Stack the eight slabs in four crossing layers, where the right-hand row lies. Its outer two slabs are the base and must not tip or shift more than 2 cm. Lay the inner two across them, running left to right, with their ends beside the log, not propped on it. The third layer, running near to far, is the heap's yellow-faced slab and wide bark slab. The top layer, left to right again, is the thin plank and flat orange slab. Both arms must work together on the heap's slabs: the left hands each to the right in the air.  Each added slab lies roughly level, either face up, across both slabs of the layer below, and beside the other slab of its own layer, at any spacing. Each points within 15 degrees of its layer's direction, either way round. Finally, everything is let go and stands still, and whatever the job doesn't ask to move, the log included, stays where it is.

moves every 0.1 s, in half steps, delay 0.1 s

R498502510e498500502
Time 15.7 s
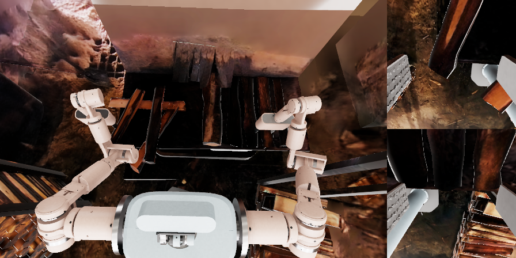C571 R592765337498600503600502498082e610733290 L382765344497600504600503499082e406734300

R494506533506504503500e489500506
R491512566511508508500e478500510
R490518592513510509500e468498516
R493526611515510507500e461494521
R499534622515510505500e455492524
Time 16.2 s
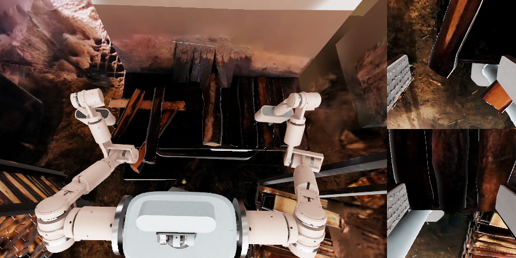C571 R591768352494599510600507493082e606732293 L382765344497600504600503499082e406734300

R503542621516510503500e450488525
R503552613515506499500e446488524
R501562600511502496500e446484524
R497562587509500494500e447482522
R493562570506496491500e451482521
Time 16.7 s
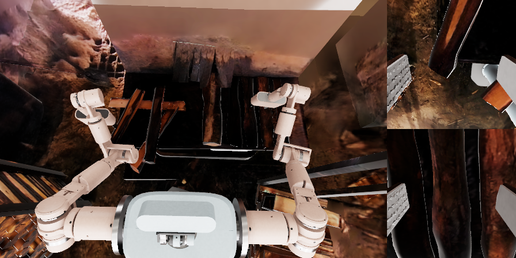C571 R593781382495597523599507489082e594729299 L382765344497600504600503499082e406734300

R488560553504492491500e456482516
R484548540504492491500e463486511
R483538525503492493500e472490507
R487524514501494496500e481494504
R495510505e491496502
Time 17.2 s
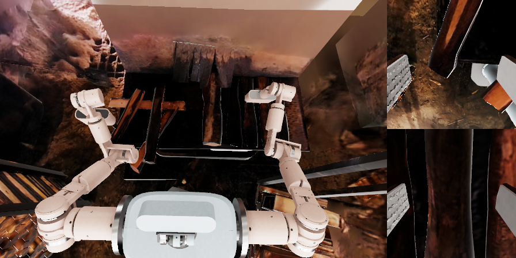C571 R590793394501596527600500496082e585725302 L382765344497600504600503499082e406734300

hold
hold
R498504498
R498504498
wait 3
R500512498
R498524498
R498522498
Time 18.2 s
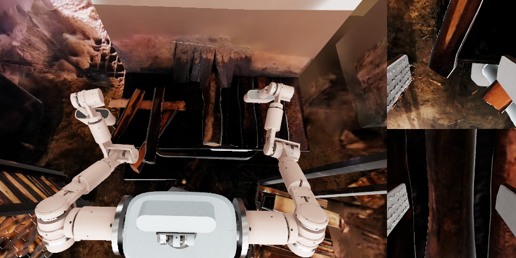C571 R590795394501596527600500496082e584725303 L382765344497600504600503499082e406734300

R498522498
R500526500
R500530498
R498528498
R500528500
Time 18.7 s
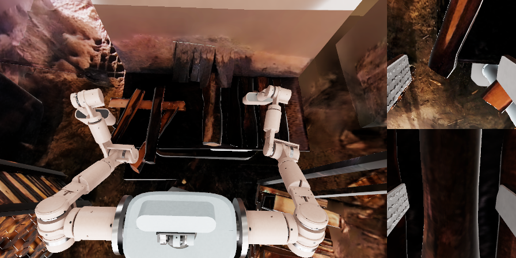C571 R590802394501596527600500496082e584726302 L382765344497600504600503499082e406734300

R500526500
R500522500
R500520498
R500514498
R500510500
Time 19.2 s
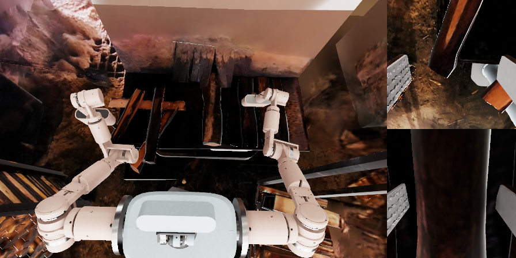C571 R589808394501596527600500496082e584726302 L382765344497600504600503499082e406734300

R500504500502500500460
R500500500502500500460
R500502498500500500460
R500500500500500500460
R500500500500500500460
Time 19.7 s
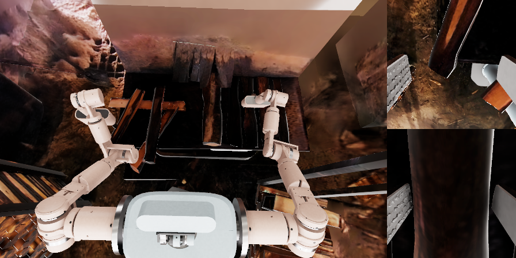C571 R589809394501596527600500496074e584727301 L382765344497600504600503499082e406734300

R500486500
R500472500
R499450473
R498432447
R498432435
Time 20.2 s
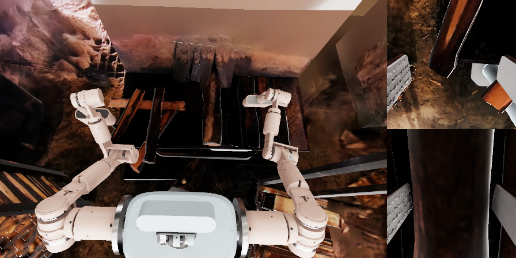C571 R590801390501596527600500496074e583730299 L382765344497600504600503499082e406734300

R497434430
R496432434
R498430435
R500446449
R499462465
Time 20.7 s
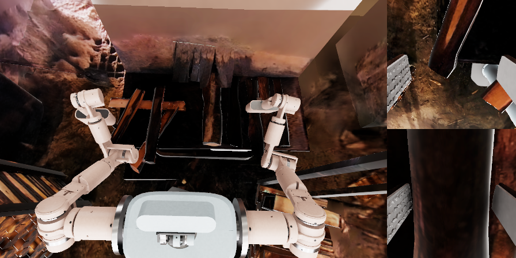C571 R588784373501596526600500497074e584739291 L382765344497600504600503499082e406734300

R499482484
R501494496
hold
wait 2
R496500501e500498502
R487498502500502502490e497498504
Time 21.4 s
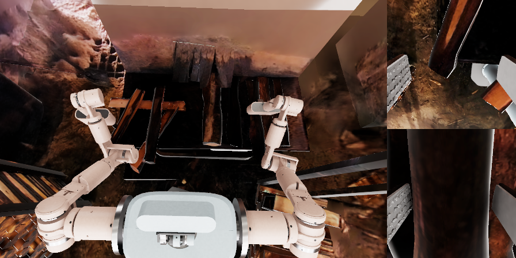C571 R588780370501596526600500497074e584740290 L382765344497600504600503499082e406734300

R478498500499506504490e495494505
R467494502497508506490e490492508
R457494502497510507490e488488512
R445490501496514509490e486488511
R437490498494516511490e483486513
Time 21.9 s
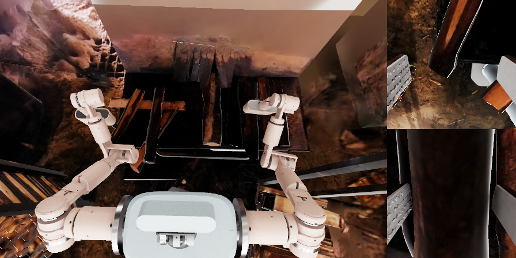C571 R581779370498597524599505488074e583738292 L382765344497600504600503499082e406734300

R433488497494518511490e479484512
R428486494494518509490e477484512
R424484491492520509490e477482514
R423484489492522509490e477480516
R423482487492524509490e475478513
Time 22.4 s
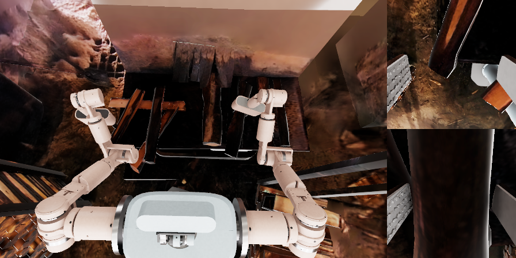C571 R563776368494598519594512467074e577734295 L382765344497600504600503499082e406734300

R424482483491524506490e475476515
R427480480489524504490e475474515
R429480478489526502490e473474515
R433480477492526500490e473474513
R438480474492526500490e475476512
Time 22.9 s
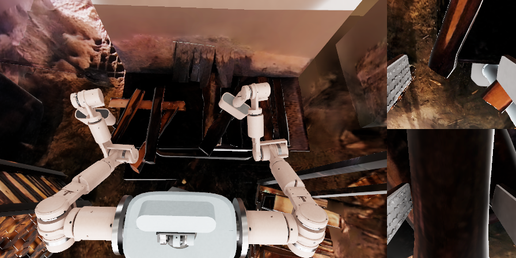C571 R544772363494599511581512443074e571728299 L382765344497600504600503499082e406734300

R442480472492528498490e475474512
R448482474493528497490e475474512
R454482473495526495490e476474510
R460482474495526493490e478476508
R466484475495524493490e478474508
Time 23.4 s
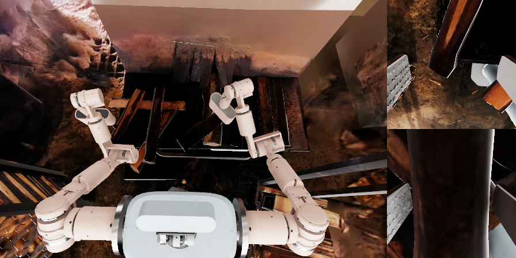C571 R530768356499600506562505421074e565721301 L382765344497600504600503499082e406734300

R472486478497524493490e480478506
R476486479499522494490e483480505
R479488482500520492490e485480505
R483490484499518494490e485482505
R489490486499514494490e487486504
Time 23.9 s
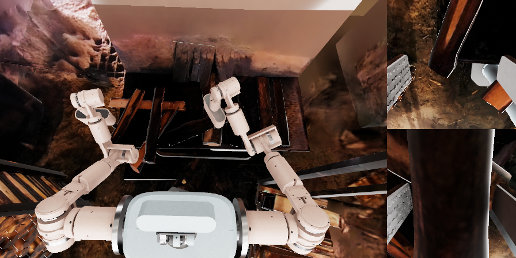C571 R524765350507600503542500409074e560716303 L382765344497600504600503499082e406734300

R492492488501512494490e491488502
R493494493501508496490e494492501
R495496495e496496501
R498498500e498498500
hold
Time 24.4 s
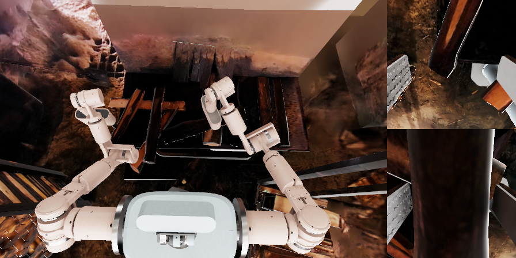C571 R522763348510599503535499406074e558714304 L382765344497600504600503499082e406734300

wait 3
L504498509502502500500e500500500
L516488532508510502500e499496504
L539476563518520501500e500492508
L565464586524528503500e502490511
L593454600528536501500e502486513
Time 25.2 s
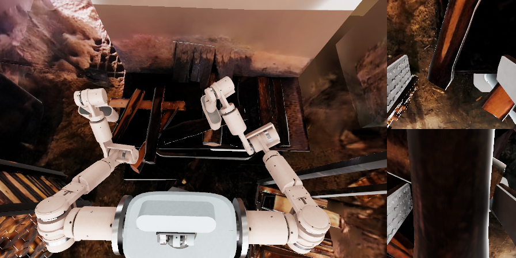C571 R522763348510599503535499406074e558714304 L387762353497599513599505490082e406733301

L625446602533544498500e503484515
L659440592533550496500e505482515
L690440570529554496500e507480518
L711446535524558492500e507478518
L722456498518560489500e509478518
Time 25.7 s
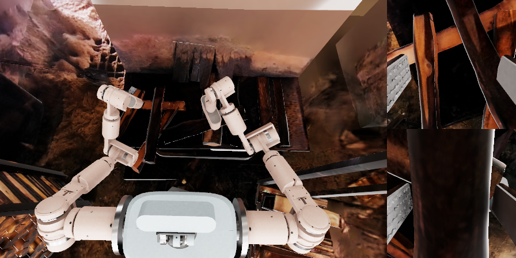C571 R522763348510599503535499406074e558714304 L427748376511592538587510451082e407728305

L721472462512558488500e509480514
L709488429506554489500e512480512
L686504402499550494500e512480512
L656516388495546495500e512480511
L622522387493540497500e511484508
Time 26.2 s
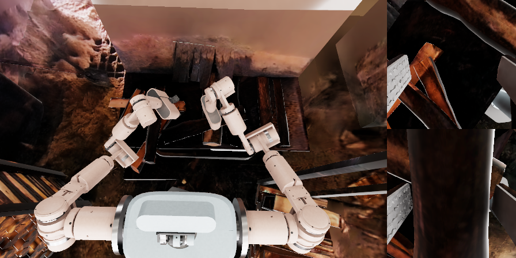C571 R522763348510599503535499406074e558714304 L481744360539587531554506416082e409723308

L589526397490530498500e509488506
L560520422492522500500e507490505
L531512455496512501500e506492503
L512506482e502498500
L503502496
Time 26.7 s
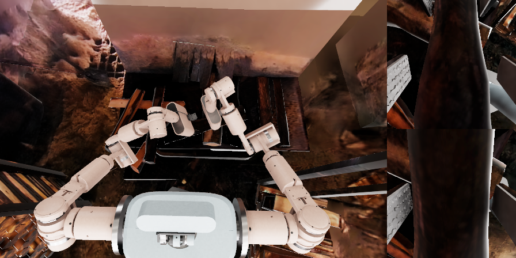C571 R522763348510599503535499406074e558714304 L499749341545588517536500407082e411721310

hold
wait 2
L515522505e505506495
L544564515e518518483
L546574513e520522479
L524540503e511512488
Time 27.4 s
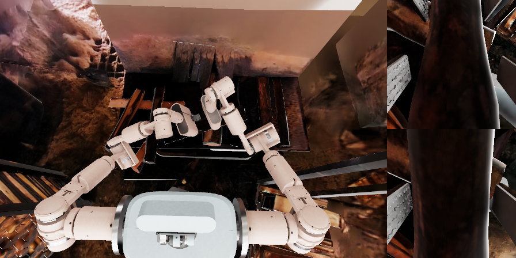C571 R522763348510599503535499406074e558714304 L505756343545588517536500407082e413722308

L506510499
hold
hold
hold
L500500500500500500460
L500500500500500500460
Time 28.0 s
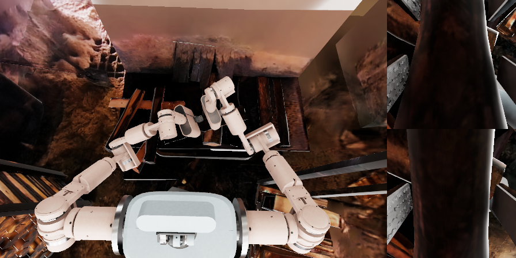C571 R522763348510599503535499406074e558714304 L507760343545588517536500407078e414724307

L500500500500500500460
L500500500500500500460
L500500500500500500460
hold
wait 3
R500500500500502500514
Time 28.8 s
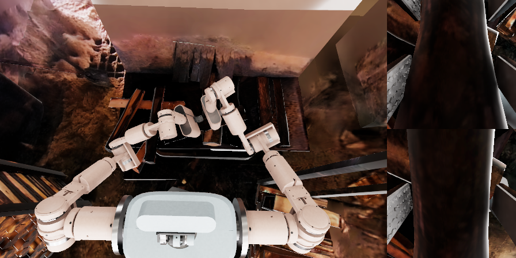C571 R522763348510599503535499406074e558714304 L507760343545588517536500407074e414724307

R500500500500502500509
R500500500500500500505
hold
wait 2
R496464497
R493426497
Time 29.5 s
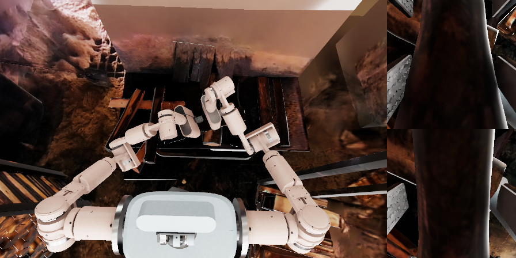C571 R522762348510599502535499406083e557712304 L506760342544588517536500407074e414724307

R490412500
R490412498
R492432498e502446519
R494452501e509456516
R498474500
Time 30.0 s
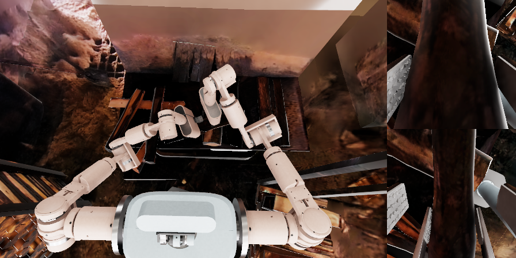C571 R519742347509600503535500406083e555700308 L506760342544588517536500407074e414724307

R502492500
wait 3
R500500502e500502500
R497500506502498502500e500502500
R496502509501494504500e502504500
R497504516501492506500e502506500
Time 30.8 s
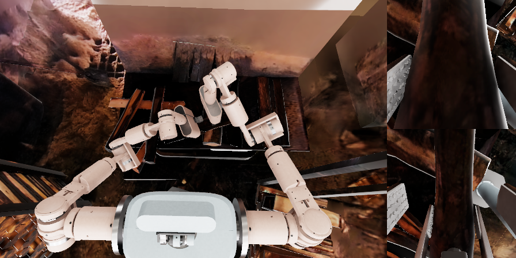C571 R519740347509600503536500407083e555698309 L506760342544588517536500407074e414724307

R498504522500490508500e502506500
R499504526500488510500e502508498
R498504530502486511500e504510499
R499506536504484511500e504512499
R502508541506484511500e506512499
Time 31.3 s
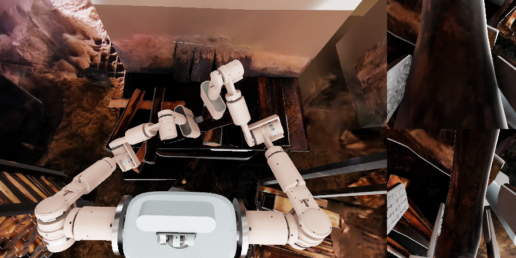C571 R518741354500600505548505412083e556700309 L506760342544588517536500407074e414724307

R508510544506482511500e506514499
R513510547508480512500e506516499
R519512550508482512500e508516500
R524514554508482510500e508516500
R530516555511482508500e509516498
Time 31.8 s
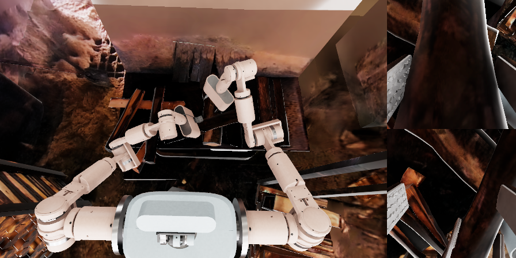C571 R521743367487599511563517424083e558703308 L506760342544588517536500407074e414724307

R538520556513480509500e511520498
R546524556513480507500e511520498
R554528555514482503500e511518498
R563532553514482501500e513518498
R570538548512484500500e513518498
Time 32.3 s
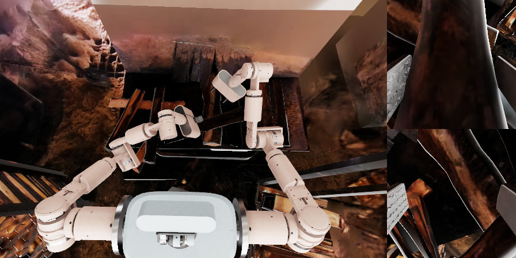C571 R532749382479596520576529441083e560708308 L506760342544588517536500407074e414724307

R577542545513484496500e513518498
R582544540511484494500e515518497
R587548533512484492500e515518497
R594550529512484492500e515520497
R596558519508484489500e515520497
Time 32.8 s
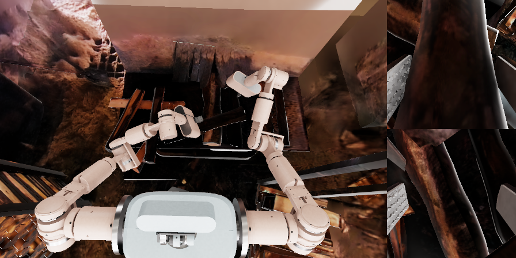C571 R553760393479594528586531460083e564713307 L506760342544588517536500407074e414724307

R597558513507486487500e515518497
R597558507505486487500e515518495
R598560499505486487500e515518495
R595560492503486484500e514520492
R591562485501488484500e514520492
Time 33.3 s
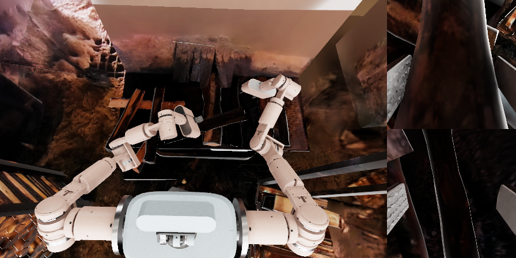C571 R579774396486594532595522476083e568717306 L506760342544588517536500407074e414724307

R589558481501488486500e513518494
R584554478498488487500e513516494
R576550476498488487500e513514494
R570546475498488487500e509514494
R560542473496490489500e509512496
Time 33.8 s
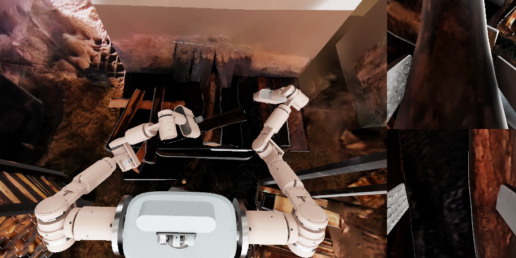C571 R600788391494595532599509489083e571722305 L506760342544588517536500407074e414724307

R554536476496492489500e509510496
R545530478498494491500e505510495
R534526480497494493500e505508497
R523518484499496496500e503506496
R514510491e502504498
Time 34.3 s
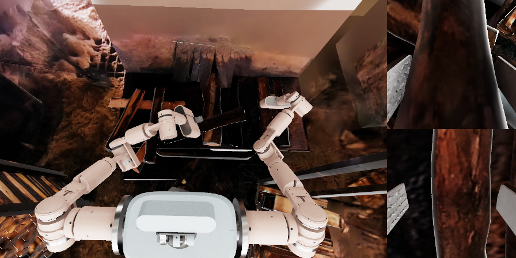C571 R612796386500596529600501496083e573724304 L506760342544588517536500407074e414724307

R505506497e502500500
hold
hold
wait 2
R503512496498498500500
R505522493
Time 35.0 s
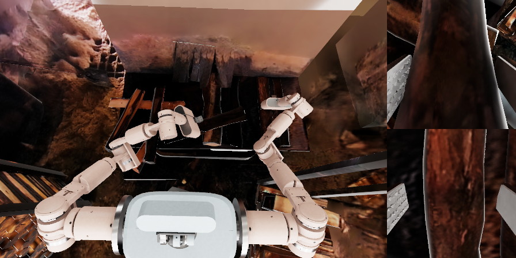C571 R614797385500596529600501496083e574725303 L506760342544588517536500407074e414724307

R505520495
R503522496
R500528498
R500530498
R500528498
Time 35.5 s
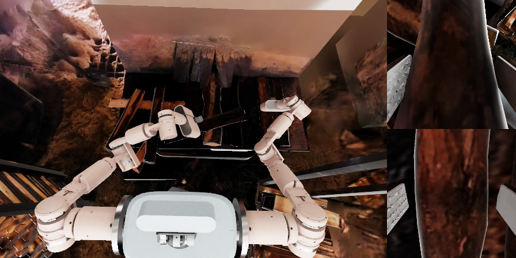C571 R615803384501596529600500497083e575726302 L506760342544588517536500407074e414724307

R500526500
R500524500
R500516498
R500510498
R500504500498502500460
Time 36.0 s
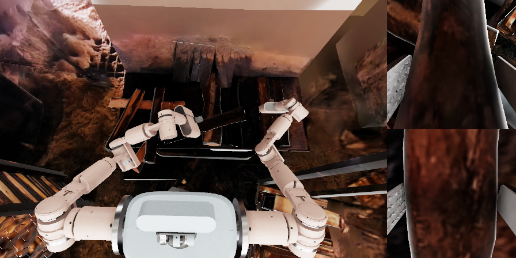C571 R615809384501596529600500497083e576728301 L506760342544588517536500407074e414724307

R498502500498500500460
R500500500500500500460
R500500500500500500460
R500500500500500500460
R500486500
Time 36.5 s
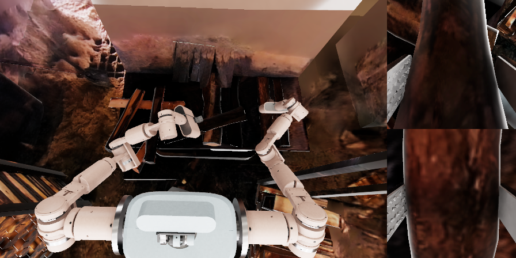C571 R615809384501596528600500497077e576727302 L506760342544588517536500407074e414724307

R500472500
R495454485
R493438474
R492436470
R490436467
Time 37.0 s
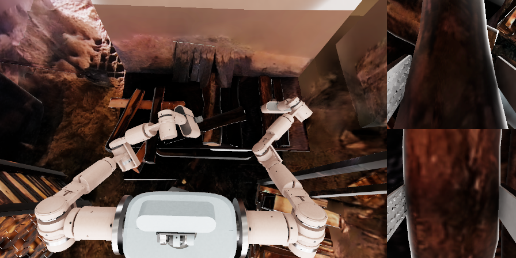C571 R615799380501596527600500497077e572727301 L506760342544588517536500407074e414724307

R494462480500516500490e480508490
R497490495500534500490e483506491
R500500500500536500490
R498500502500534500490
R498498502500534500490
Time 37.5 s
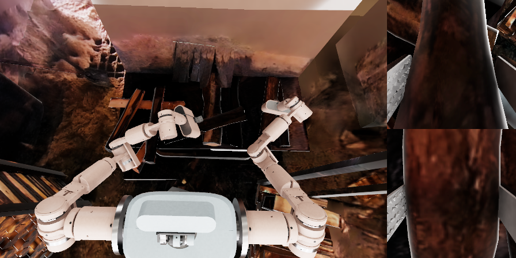C571 R614793376507596525596500473077e567728300 L506760342544588517536500407074e414724307

R498496502500536500490
R500496502500536498490e494500497
R499498504500536498490e501504496
R498500502500534500490
R502498500500534500490
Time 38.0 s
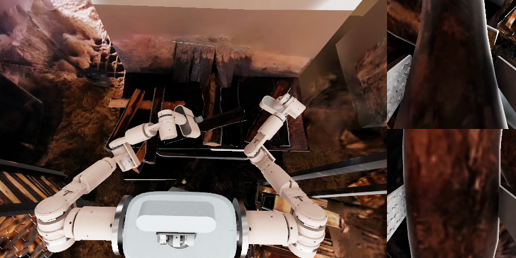C571 R613793376515597521581500441077e563726300 L506760342544588517536500407074e414724307

R500496502500534500490
R498498502500534500490
R500496502500536500490e511492506
R500496502500536500490e517494507
R504498501498534498490
